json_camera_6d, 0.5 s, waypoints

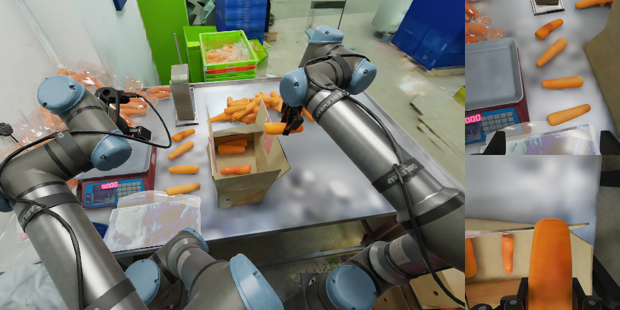R 185 -95 769, -17 68 71, 10 73 -68, 40. L -322 -50 706, 1 19 98, 100 2 -2, 88. Camera 935, -1 -64 -77
{"right": {"position": [0.185, -0.095, 0.769], "rotation": [0.981, 0.039, 0.191, 0.103, 0.729, -0.677], "gripper": 0.040}, "left": {"position": [-0.322, -0.050, 0.706], "rotation": [0.022, -0.981, 0.194, 1.000, 0.019, -0.018], "gripper": 0.088}}

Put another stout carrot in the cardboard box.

{"right": {"position": [0.165, -0.095, 0.777], "rotation": [0.979, 0.018, 0.205, 0.129, 0.719, -0.683], "gripper": 0.000}, "left": {"position": [-0.322, -0.050, 0.706], "rotation": [0.022, -0.981, 0.194, 1.000, 0.019, -0.018], "gripper": 0.088}}
